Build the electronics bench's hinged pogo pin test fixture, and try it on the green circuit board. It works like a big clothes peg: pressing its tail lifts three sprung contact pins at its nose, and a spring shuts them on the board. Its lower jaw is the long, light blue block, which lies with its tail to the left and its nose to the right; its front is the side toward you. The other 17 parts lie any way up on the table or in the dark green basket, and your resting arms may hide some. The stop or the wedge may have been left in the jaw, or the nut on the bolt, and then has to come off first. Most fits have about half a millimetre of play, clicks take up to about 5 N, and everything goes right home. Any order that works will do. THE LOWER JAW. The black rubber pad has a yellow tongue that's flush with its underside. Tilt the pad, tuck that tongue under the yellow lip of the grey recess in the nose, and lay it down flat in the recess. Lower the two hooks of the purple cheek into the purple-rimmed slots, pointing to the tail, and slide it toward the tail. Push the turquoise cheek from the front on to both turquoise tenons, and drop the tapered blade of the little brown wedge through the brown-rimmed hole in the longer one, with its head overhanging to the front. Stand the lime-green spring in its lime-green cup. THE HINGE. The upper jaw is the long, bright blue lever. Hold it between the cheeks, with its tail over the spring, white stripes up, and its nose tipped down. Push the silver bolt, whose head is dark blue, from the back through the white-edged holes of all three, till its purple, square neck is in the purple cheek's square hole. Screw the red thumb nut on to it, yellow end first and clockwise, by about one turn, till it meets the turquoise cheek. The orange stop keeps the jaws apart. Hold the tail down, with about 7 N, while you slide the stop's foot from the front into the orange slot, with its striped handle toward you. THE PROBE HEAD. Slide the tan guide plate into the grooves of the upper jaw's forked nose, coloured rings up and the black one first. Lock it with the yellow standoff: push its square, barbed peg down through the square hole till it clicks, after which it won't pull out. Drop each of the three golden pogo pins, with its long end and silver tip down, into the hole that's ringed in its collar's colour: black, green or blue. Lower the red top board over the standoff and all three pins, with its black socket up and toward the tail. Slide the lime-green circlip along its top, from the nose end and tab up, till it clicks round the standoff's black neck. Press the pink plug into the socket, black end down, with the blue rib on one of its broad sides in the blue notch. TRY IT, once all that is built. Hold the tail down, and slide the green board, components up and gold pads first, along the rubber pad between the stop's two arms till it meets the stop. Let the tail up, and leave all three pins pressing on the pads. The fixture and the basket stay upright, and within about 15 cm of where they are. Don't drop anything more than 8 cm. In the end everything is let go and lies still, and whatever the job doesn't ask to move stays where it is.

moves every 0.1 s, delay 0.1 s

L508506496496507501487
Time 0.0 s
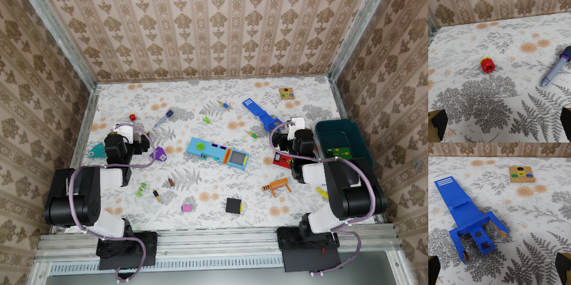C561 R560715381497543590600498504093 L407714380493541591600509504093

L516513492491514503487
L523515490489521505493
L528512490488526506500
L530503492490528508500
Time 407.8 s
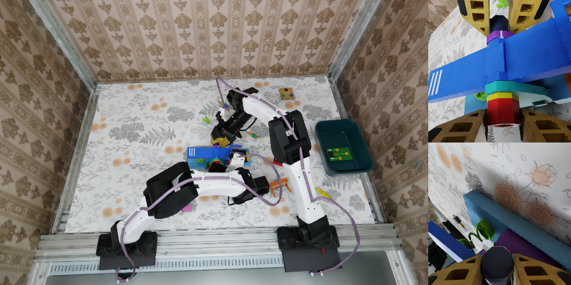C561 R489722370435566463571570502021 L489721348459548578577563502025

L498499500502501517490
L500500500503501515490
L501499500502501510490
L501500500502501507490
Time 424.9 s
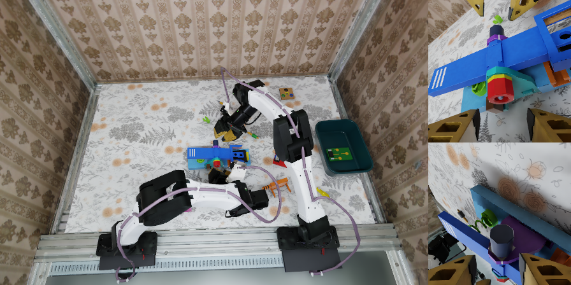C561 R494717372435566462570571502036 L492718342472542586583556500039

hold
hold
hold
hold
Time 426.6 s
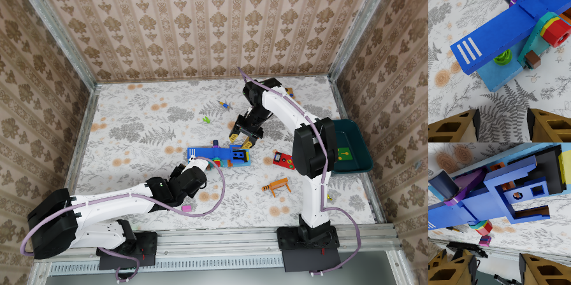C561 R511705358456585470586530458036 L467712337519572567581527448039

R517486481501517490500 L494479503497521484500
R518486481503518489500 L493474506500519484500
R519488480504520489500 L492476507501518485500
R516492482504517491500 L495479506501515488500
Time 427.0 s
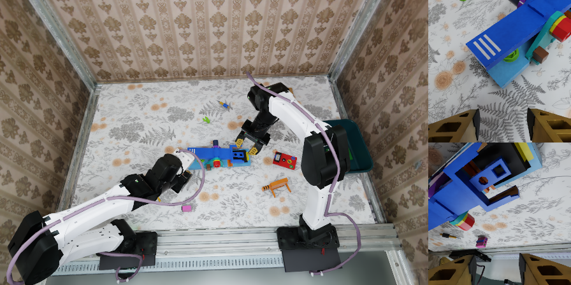C561 R517704350462589473581518444036 L458709340531573561580515442039

R517493482505518490500 L497480503502516488500
R519497481505520489500 L501480500502518488500
R523502476505524488500 L495478504503516488500
R524504476505526487500 L493476507504514489500
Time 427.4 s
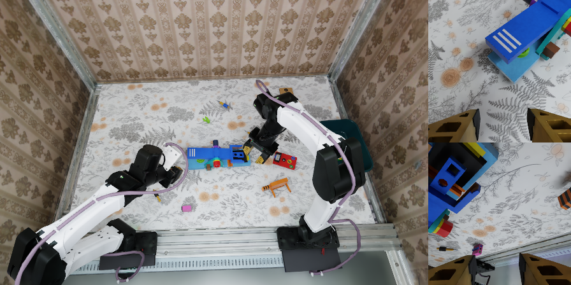C561 R524704342468592478572508431036 L451708342537574557578508439039

R522507479507527488500 L499476504505515489500
R520510481507527488500 L504473504506515489500
R513507489507520492500 L510472504508515490500
R509506492506517494500 L510470508509512491500
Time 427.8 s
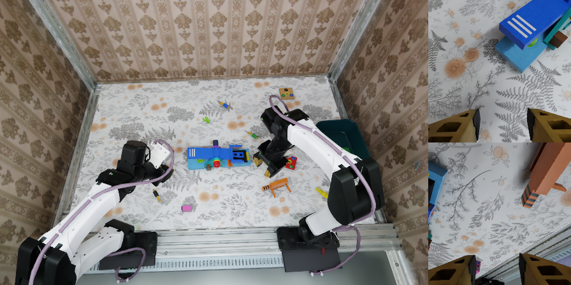C561 R531708332475595484556500417036 L446709342542575551576502435039

R507507493506515495500 L508470511510510492500
R507508488505513495500 L505470513510508492500
R504504492505510496500 L506472512510508493500
R503503496506510497500 L508473510509509492500
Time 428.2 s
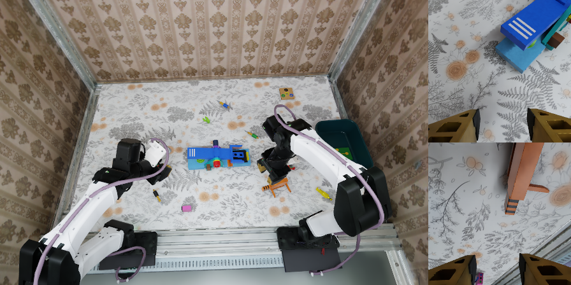C561 R534711329478597486546497411036 L444707343544574551575501434039

R503505498507510497500 L509474509509510492500
R503506497507510497500 L509474509508509492500
R502502499507508498500 L510474508509509493500
R501501501506507498500 L510473509509508493500
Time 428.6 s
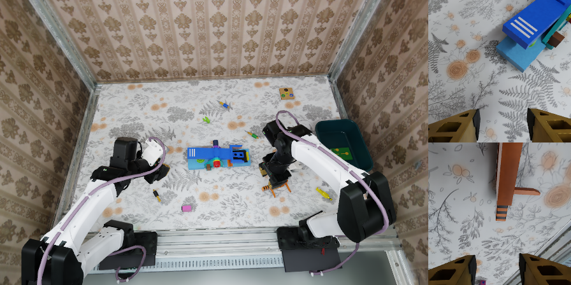C561 R535713327480597488540497408036 L444707343546574549574499432039

R501502500506506498500 L508474511510508493500
R501504497505505498500 L506474512510507493500
R501505496505505498500 L506474512510507493500
R501502499505504499500 L508473511510507493500
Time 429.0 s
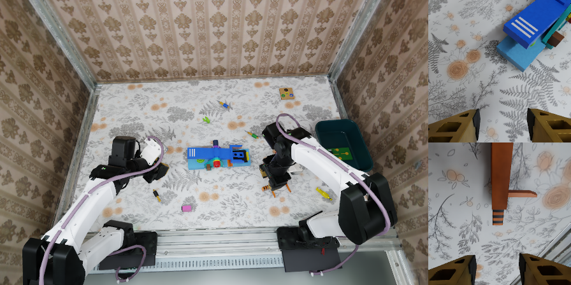C561 R535715325482598488537495407036 L443707344547574548573498432039

R500500501506504500500 L509473510510507494500
R500498503506503500500 L510474510510507494500
R500498502506503500500 L510475509510507494500
R500498502506502500500 L510476509510507494500
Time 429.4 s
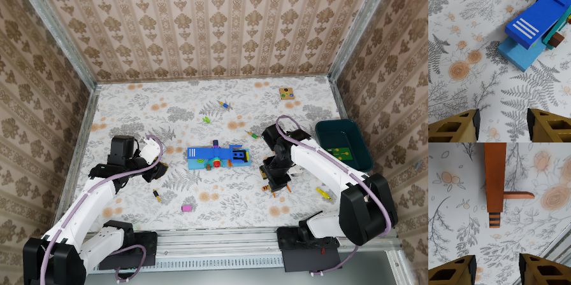C561 R535715325482598488536495407036 L443706344547574548573498432039

R500498502506502500500 L510475509510507494500
R500497502505502500500 L509478509509506494500
R500499502503501500500 L507482507508504495500
L505488505506503496500
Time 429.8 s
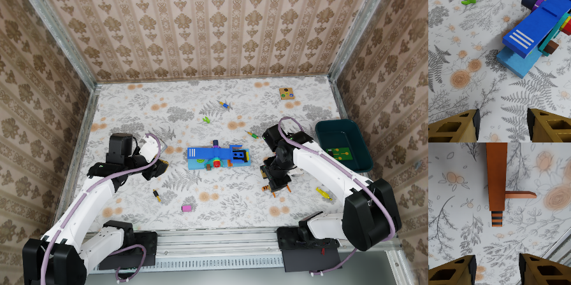C561 R535715326481598493534500406036 L444703346552570549570499429039

L504491504504502498500
L502494503503500499500
L501496502
L500498501
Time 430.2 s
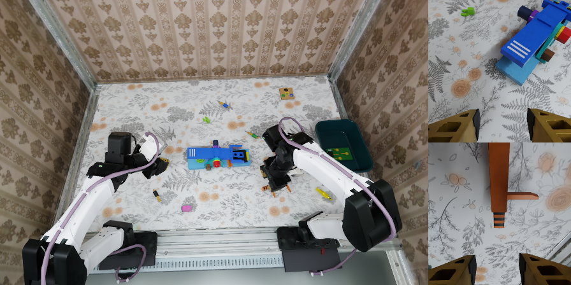C561 R535715326482598494534500406036 L445701347554567551569500427039

hold
hold
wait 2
R495510506504501501500
R492518511507502501500 L498501500
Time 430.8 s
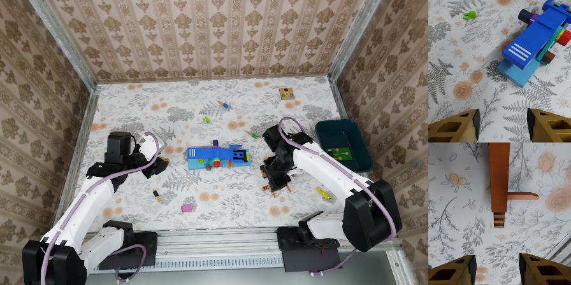C561 R535715326481598494534501406036 L445700347554567551569500427039

R491518513507503501500 L498501500
R493516511505503501500
R495515507503502500500
R498518500500502499500
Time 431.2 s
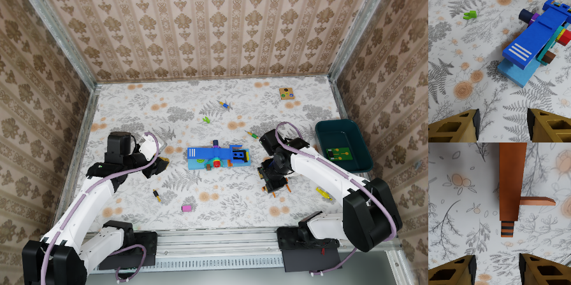C561 R533721327480598499533506406036 L445700347554567552569501428039

R499516498498501498500
R499514499498502498500
R499513500
R500513499498501498500
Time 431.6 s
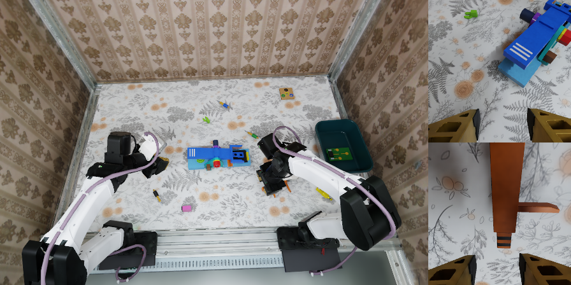C561 R533724326481598498533505406036 L445700347553567552569500428039

R501514499497501498500
R500511500497501499500
R501510499
R500509499
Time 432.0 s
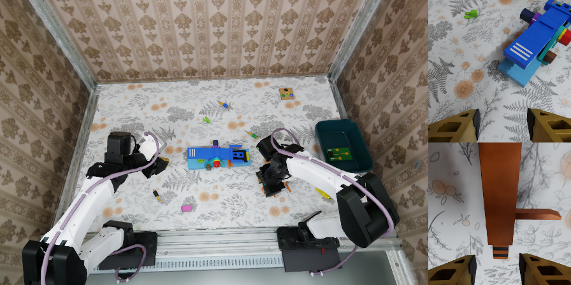C561 R533727325482598497533503406036 L445700347553567552569500428039

R500508499
R500506499
R500505500
R500505499
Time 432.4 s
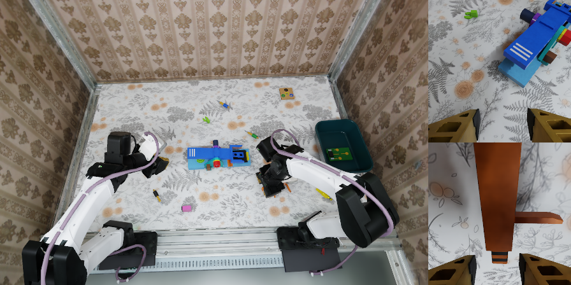C561 R533727325482598498533504406036 L445700347553567552569501428039

R500505499497501499500
R500505499497501498500
R500504499
hold
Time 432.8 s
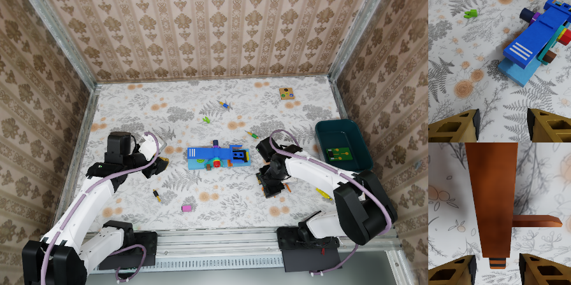C561 R533729325483598495532501405036 L445700347553567551569500428039

hold
R500499502
R500499502
R500499502
R499499502
R499499502
R499498502
R499498502
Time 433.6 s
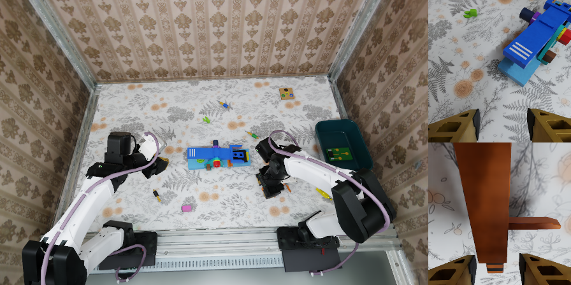C561 R533729325484598495532500405036 L445700347553567551569500428039

R499498502
hold
hold
hold
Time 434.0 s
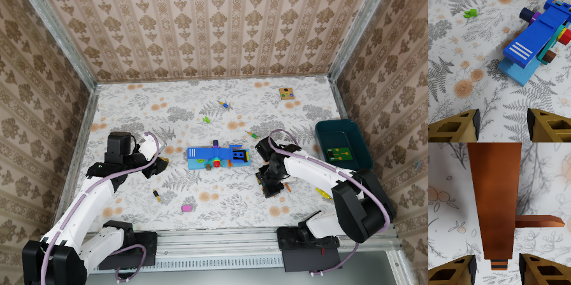C561 R533729325483598495532501405036 L445700347553567551569500428039

R501500499500500500464
R501500499500500500464
R501500499500500500485
R500500499500500500489
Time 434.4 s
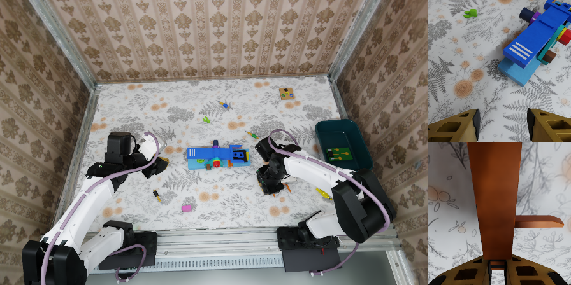C561 R533729325483598495532501405012 L445700347553567551569500428039

R500500499500500500489
R501500499500500500489
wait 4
R502492495499496500490 L499507497494500505461
R503483491497492499490 L498514493488500511461
R500479491497486499490 L504516495482502515484
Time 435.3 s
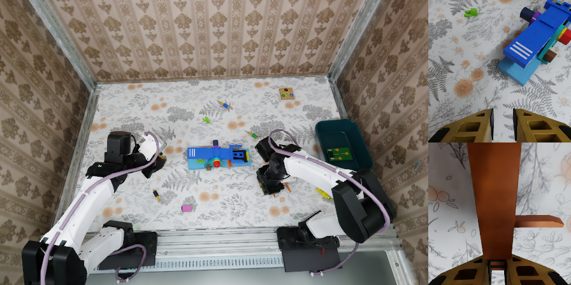C561 R533728324484599494533500406012 L445699347552569551570501428000

R495477493498481500490 L510520497478504518500
R491481493499476500490 L517519501478505518500
R490483491499473500490 L520517503479506517500
R488486491499472500490 L520517503481505516500
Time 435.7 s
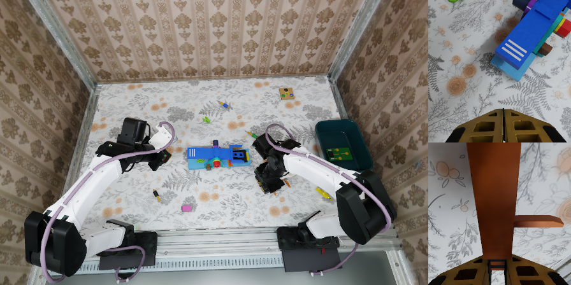C561 R530722324485599492550501413012 L452700350544583534564498423000

R487488492498472500490 L519518503482505515500
R486492491498471499490 L516520501483504514500
R485494491498471499490 L514521501484504513500
R485495491498471499490 L511522500485503513500
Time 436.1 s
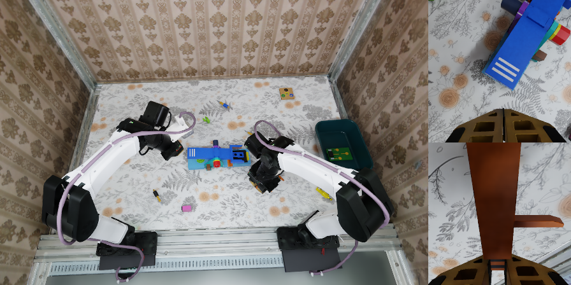C561 R525718322487599490571502429012 L460701355537591521559495419000

R484496492498471499490 L509523498486503512500
R484498494499471499490 L506524496487503511500
R484499494499471499490 L504525496487502511500
R484501495499471499490 L505525499489502509500
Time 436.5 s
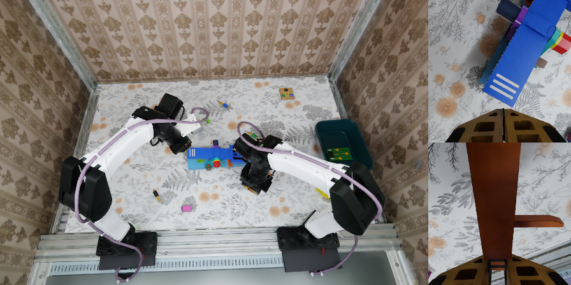C561 R519717320490599487587503450012 L465703358531594514556493418000

R484502496499471498490 L507525502492503508500
R484503498499471498490 L503529497491502508500
R485504499499471498490 L500533492490502508500
R487505501499473499490 L497529490491502507500
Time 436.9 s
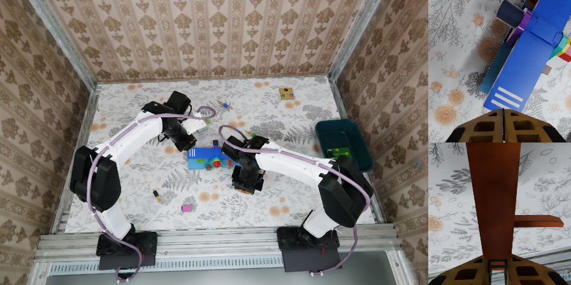C561 R513718320494599485597502475012 L467707360528595510555492417000

R488506501499474499490 L496523491492501506500
R490506502499477498490 L496519491494501505500
R490506503499479498490 L496518491494501505500
R492506504499484499490 L496518491494501505500
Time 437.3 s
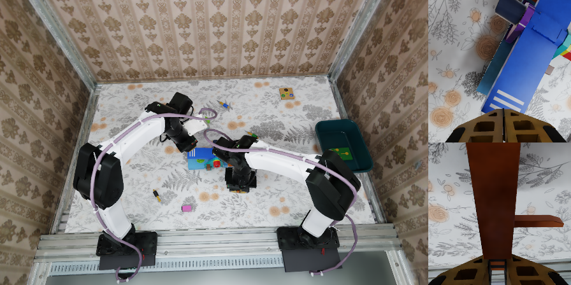C561 R509720321497599484600502495012 L467708360528596508555491417000

R494507505499487499490 L496518491494501505500
R496508506499491499490 L496516491494501505500
R497509508499494499490 L496513492495501504500
R497507507499496499490 L496508493496501503500
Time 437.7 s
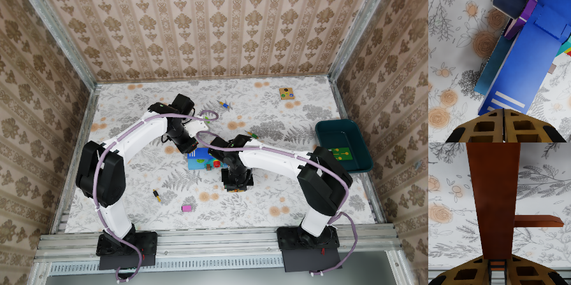C561 R507721322499599483600501503012 L467712359525597505555490417000

R496507509500496500490 L497504495
R495507510500497500490 L498503496
R495508510500497501490 L499502498
R495509511 L499502499
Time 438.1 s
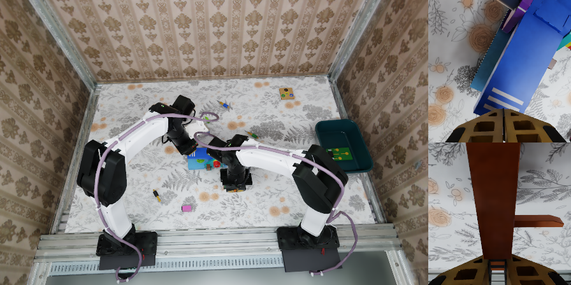C561 R507723322501598482600500505012 L466712358523597503555489417000

R495509512
R496508513500499501490
R496506511
R496504510
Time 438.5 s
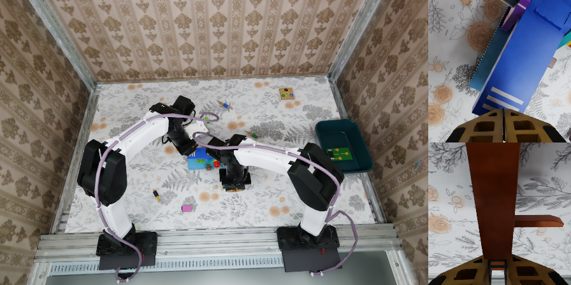C561 R506725324501598482600500505012 L466713357523597502555489417000

R497503508
R497503508
R498504507
R498504507
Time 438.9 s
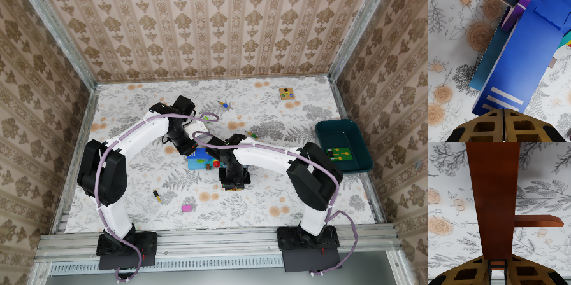C561 R506725324501598482600500505012 L466713357523597502555489417000

R498503506
R498502504
R498500502
hold
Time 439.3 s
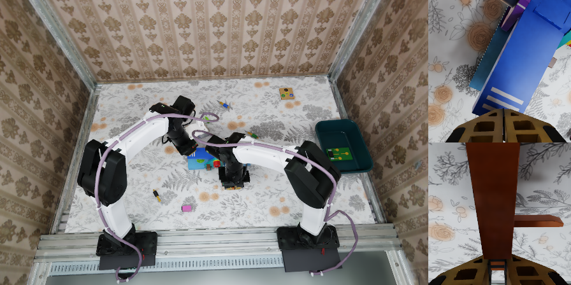C561 R505725326500598483600501506012 L466713357523597502555489417000

hold
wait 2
L501503501501499499500
L503507503502500498500
L502510503
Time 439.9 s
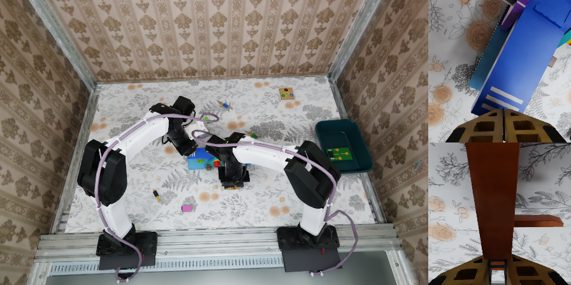C561 R505725326500598483600501506012 L466714356522598500555488417000

L503509506503499498500
L502510506502499499500
L501512505
L499515503500499501500
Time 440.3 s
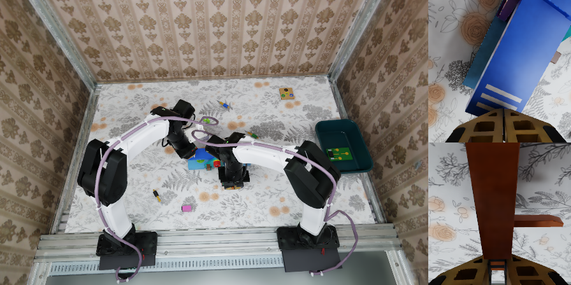C561 R505725326500598483600501506012 L465717356522598500555488417000

L497518501499499502500
L496518501
L495519500499499502500
L496517500
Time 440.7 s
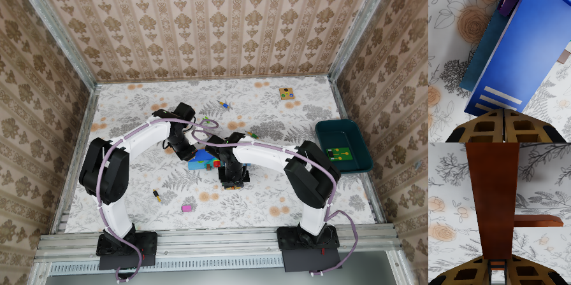C561 R505725326500598483600501506012 L465721355521598499555488417000

L496515500499500503500
L495515498498499503500
L493516497497499504500
L492519496497499504500
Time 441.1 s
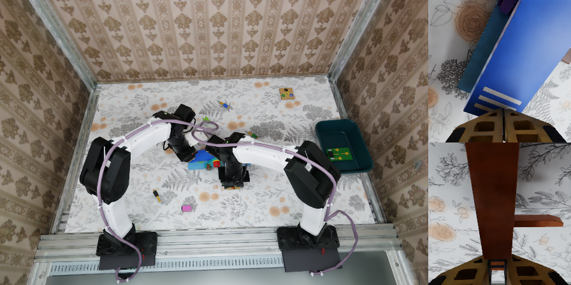C561 R505725326500598483600501506012 L465722355521598499555488417000

L491521495496499505500
L491521495496499505500
L491520495496499505500
L491520495496499505500
L491520495496499505500
L491520495496499505500
L491520495496499505500
L491520495496499505500
L491520495496499505500
R501500501500499499490 L491520495496499505500
R501501502 L491520495496499505500
R501501503 L491520495496499505500
R503501503 L491520495496499505500
R502500503 L491520495496499505500
R501500503 L491520495496499505500
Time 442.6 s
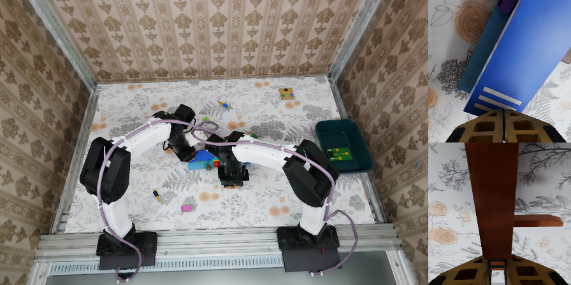C561 R505726327500598483600501506012 L465722355521598499555488417000

R501500502 L491520495496499505500
R503501501 L491520495496499505500
R504502500 L491520495496499505500
R504502500 L491520495496499505500
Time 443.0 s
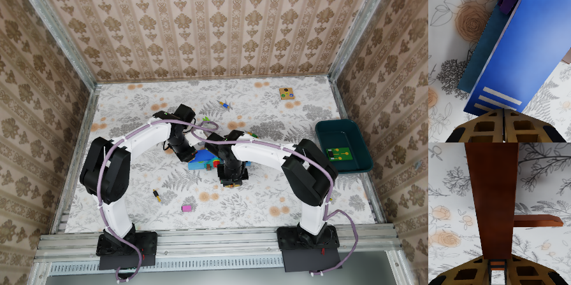C561 R505726328499599483600502505012 L465722355521598499555488417000

R504502499 L491520495496499505500
R503502499 L491520495496499505500
R503502499 L491520495496499505500
R504502499 L491520495496499505500
R504502499 L491520495496499505500
R504503499 L491520495496499505500
R503503499 L491520495496499505500
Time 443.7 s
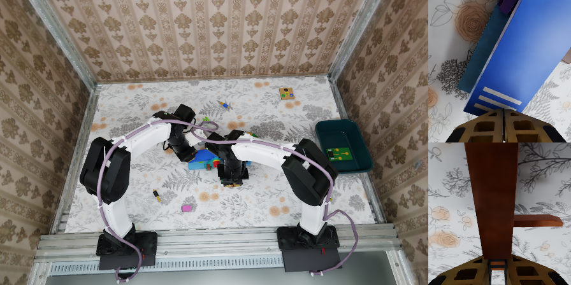C561 R505726328499599483600502507012 L465722355521598499555488417000

R503502499500500498490 L491520495496499505500
R502502499 L491520495496499505500
R502501499 L491520495496499505500
R502501500 L491520495496499505500
L491520495496499505500
R502501500 L491520495496499505500
R502501501 L491520495496499505500
R502501501 L491520495496499505500
R502501501 L491520495496499505500
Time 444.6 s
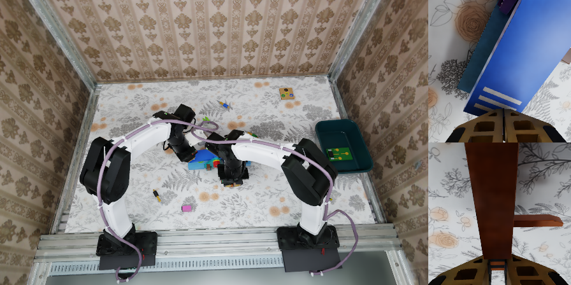C561 R505726328500599483600501507012 L465722355521598499555488417000

R502502501 L491520495496499505500
R502502501 L491520495496499505500
R502502501 L491520495496499505500
R501502501 L491520495496499505500
L491520495496499505500
R500501501 L491520495496499505500
R500500502 L491520495496499505500
R500500502 L491520495496499505500
R501500502 L491520495496499505500
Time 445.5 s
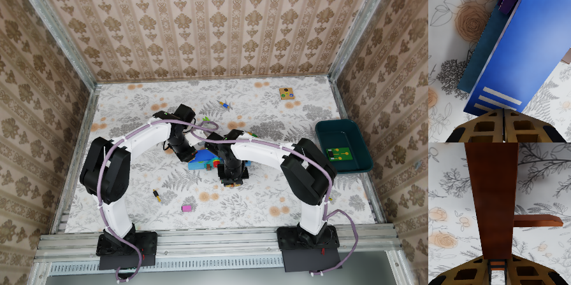C561 R505726328501598482600500507012 L465722355521598499555488417000

R502500503 L491520495496499505500
R501500504 L491520495496499505500
R501501505 L491520495496499505500
R501501505 L491520495496499505500
R500501506 L491520495496499505500
